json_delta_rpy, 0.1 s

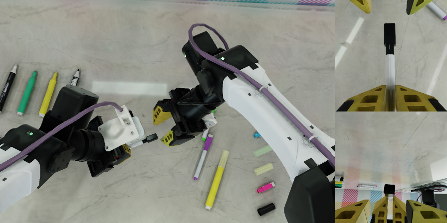R 354 21 90, -30 62 -73, -90 -43 0, 36. L 314 101 80, 20 -51 -84, -90 -44 6, 8. Camera 149 3 755, 35 1 -94, 4 -100 0

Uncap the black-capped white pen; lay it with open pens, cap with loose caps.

{"right": {"position": {"x": -0.8, "y": 1.2, "z": -0.1}, "grip": 0.39}, "left": {"position": {"x": -0.1, "y": 0.0, "z": 0.3}, "rotation": {"roll": -0.3, "pitch": -0.3, "yaw": -0.1}, "grip": 0.00}}
